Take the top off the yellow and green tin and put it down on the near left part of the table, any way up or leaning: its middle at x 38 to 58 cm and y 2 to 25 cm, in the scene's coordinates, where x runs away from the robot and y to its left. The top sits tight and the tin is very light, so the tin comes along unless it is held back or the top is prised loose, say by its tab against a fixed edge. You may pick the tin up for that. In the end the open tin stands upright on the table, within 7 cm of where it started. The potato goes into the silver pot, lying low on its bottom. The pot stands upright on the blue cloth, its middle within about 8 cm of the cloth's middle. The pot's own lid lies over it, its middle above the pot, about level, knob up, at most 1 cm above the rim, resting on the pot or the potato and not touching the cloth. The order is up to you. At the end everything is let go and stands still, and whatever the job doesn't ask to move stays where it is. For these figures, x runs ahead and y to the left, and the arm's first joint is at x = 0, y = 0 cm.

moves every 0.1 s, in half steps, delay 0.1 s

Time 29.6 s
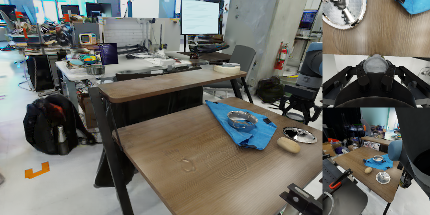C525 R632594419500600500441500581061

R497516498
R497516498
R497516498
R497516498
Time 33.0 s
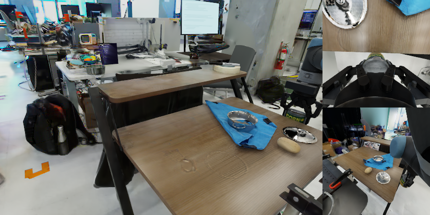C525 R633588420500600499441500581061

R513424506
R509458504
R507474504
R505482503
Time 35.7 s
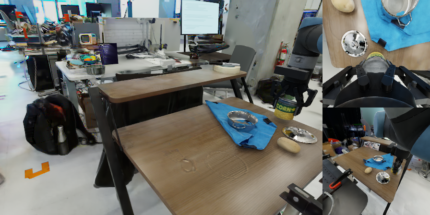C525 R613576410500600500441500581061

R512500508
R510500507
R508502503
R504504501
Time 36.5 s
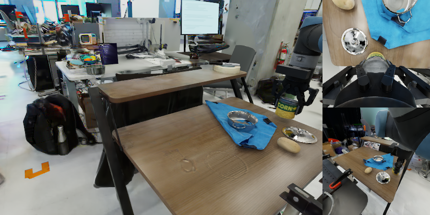C525 R614575411500600500441500581061

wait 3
R498510499
R498530499
R498540499
R498536499
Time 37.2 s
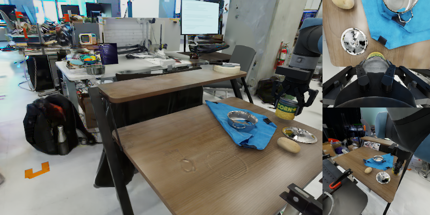C525 R614577411500600500441500581061

R498526499
R498516499
R498508499
hold
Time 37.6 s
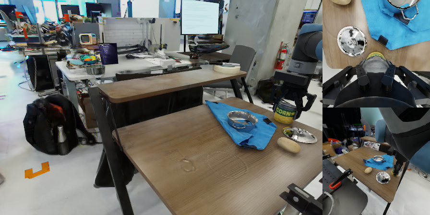C525 R614581411500600500441500581061

hold
hold
hold
R498498499500500500515
R498498499500500500515
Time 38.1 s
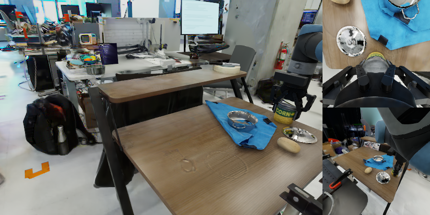C525 R614581411500600500441500581061

R498498499500500500515
R498498499500500500515
R498498499498500499515
hold
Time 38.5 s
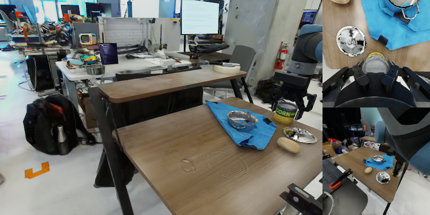C525 R614581411500600500441500581075

hold
hold
R501496503
R501496503
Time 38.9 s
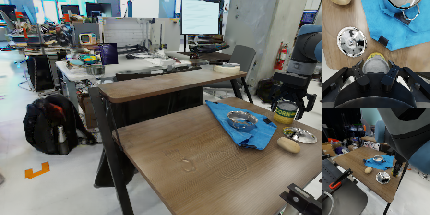C525 R614581411500600499441501581076

R501496503
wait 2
R501480503
R502448501
R502430501
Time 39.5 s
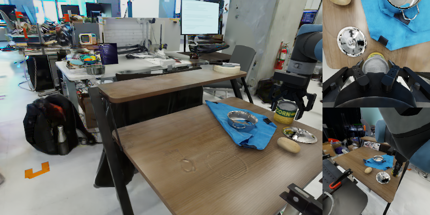C525 R614580411500600499441501581076

R502438501
R502454501
R500472500
R500486500
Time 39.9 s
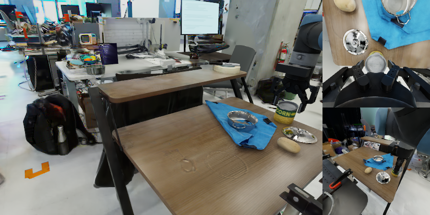C525 R614573411500600499441501581076

R500492500
hold
hold
R500506500
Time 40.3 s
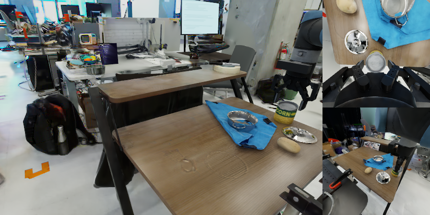C525 R614571411500600500441500581076

R500506500
R500506500
R501506498
R501506498
R501506498
R501504498
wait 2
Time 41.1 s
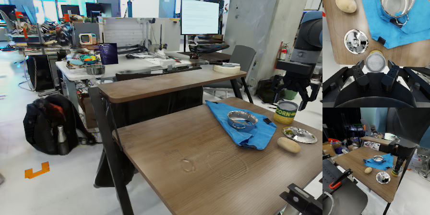C525 R614572411500600500441500581076

hold
hold
R498500499500500500460
R498498499500500500460
R498498499500500500460
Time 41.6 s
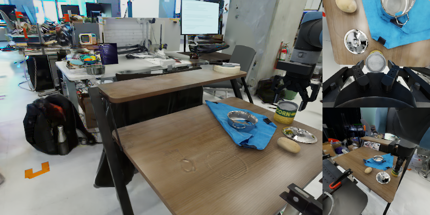C525 R614572411500600500441500581076

hold
R500498500502500501460
R500498500502500501460
R500498500502500501460
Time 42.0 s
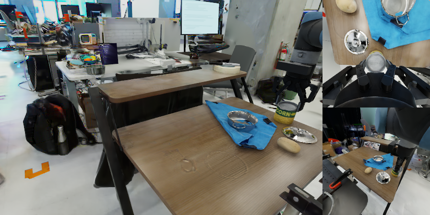C525 R614572411500600500441500581062

R500498500500500500460
hold
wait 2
R501480503
R501450503
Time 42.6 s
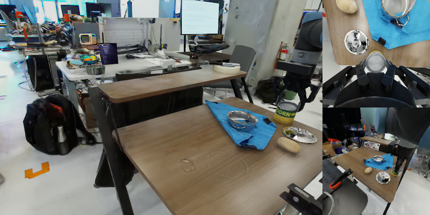C525 R614572411500600500441500581062

R501434503
R501440503
R501456503
R501474503
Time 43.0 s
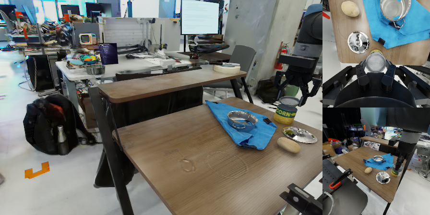C525 R614566411500600499441500581062

R501486503
R501492503
R501496503
hold
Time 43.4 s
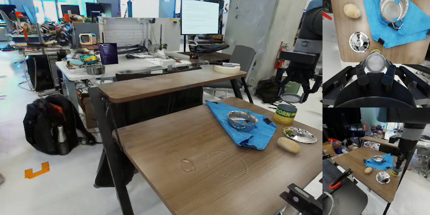C525 R614564411500600499441500581062

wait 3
R485504494500494500490
R446510476500480500490
R392516446500456500490
R331524407500428500490
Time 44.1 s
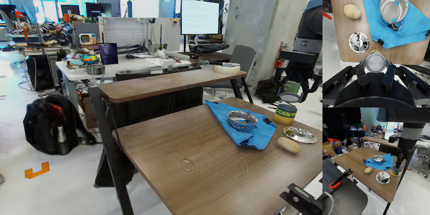C525 R612564411500600500439500579062

R279532363500402500490
R315526380500416500490
R296530348500402500490
R290532317500390500490
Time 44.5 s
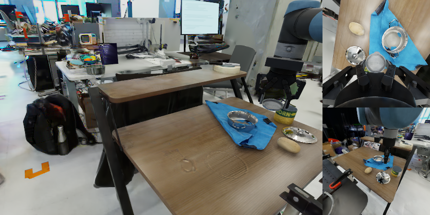C525 R590567398500600500417500555062

R333526346500410500490
R328526319500400500490
R338526304500398500490
R376520341500418500490
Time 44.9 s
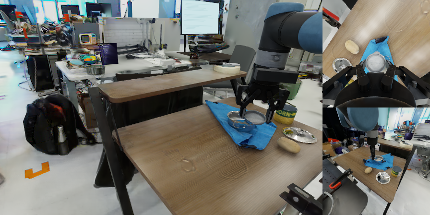C525 R568570379500600500401500517062

R386518333500418500490
R406516347498426499490
R426514370498438499490
R450510406498456499490
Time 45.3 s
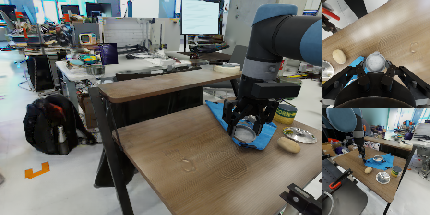C525 R553572359500600500402500482062

R470506441500474500490
R486504467500486500490
R493502481500494500490
R498502489
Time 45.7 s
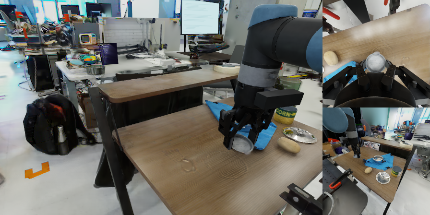C525 R548573351500600500405500469062

R500502493
R501502496
hold
hold
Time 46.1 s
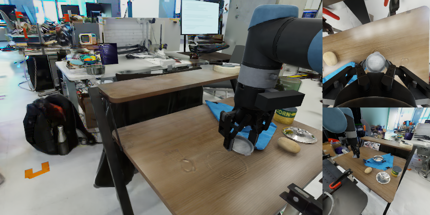C525 R548573350500600500405500468062

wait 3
R501522503
R501564503
R502584501
R500576500
R500556500
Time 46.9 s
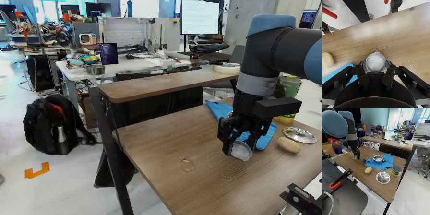C525 R547578350500600500405500468062

R501534498
R501518498
R500510500
R500506500
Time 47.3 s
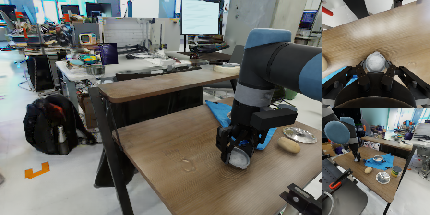C525 R547583350500600500405500468062

R500504500
hold
hold
hold
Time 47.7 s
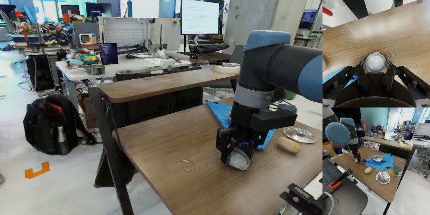C525 R548584350500600500405500468062

hold
R502498501500500500514
R500498500500500500514
R500498500500500500514
R500498500500500500514
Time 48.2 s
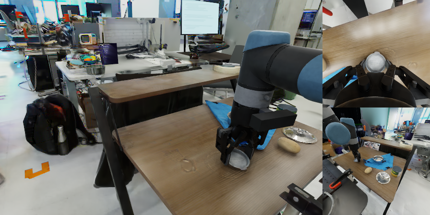C525 R548584350500600500405500468062

R500498500500500500514
hold
hold
hold
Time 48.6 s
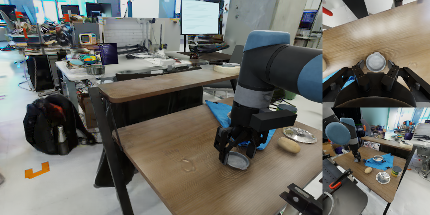C525 R548584350500600500405500468076

R501480503
R501448503
R500432500
R500442500
R500458500
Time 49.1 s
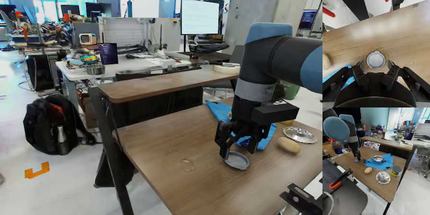C525 R548579350500600500405500468076

R501476498
R501488498
R501496498
hold
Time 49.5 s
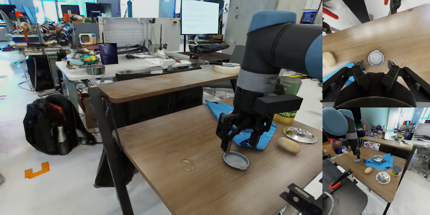C525 R547575350500600500405500468076

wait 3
R525502512
R586502544
R668502577
R741502597
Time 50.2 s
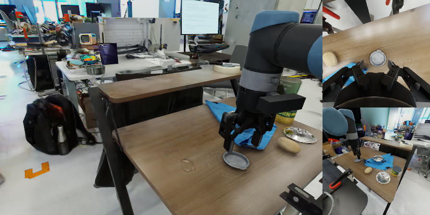C525 R551575352500600500405500468076

R709500581
R721500570
R684500549
R635500533
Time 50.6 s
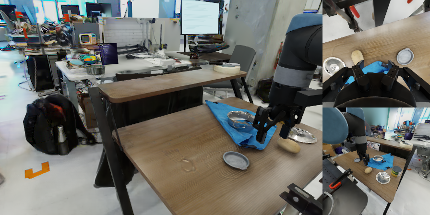C525 R577575362500600500405500468076

R586500519
R547500510
R523500506
R508500503
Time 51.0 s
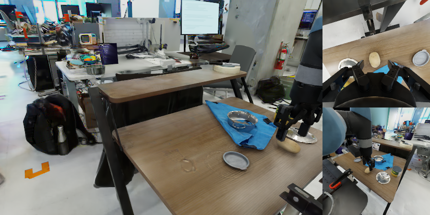C525 R591576365500600500405500468076

hold
R493500500
R491500499
R491500499
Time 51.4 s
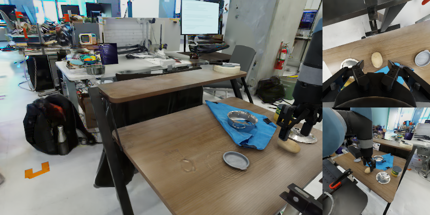C525 R592576365500600500405500468076

R491500499
R494500498
R497500501
hold
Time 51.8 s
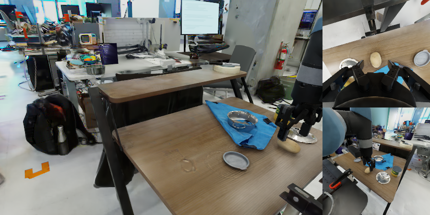C525 R591576365500600500405500468076

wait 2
R501514503500498500500
R501540503500494500500
R501554503500492500500
R501548503500492500500
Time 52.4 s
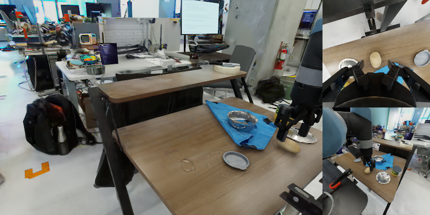C525 R591577365500600500406500467076

R501536503
R502522501
R500512500
R500506500
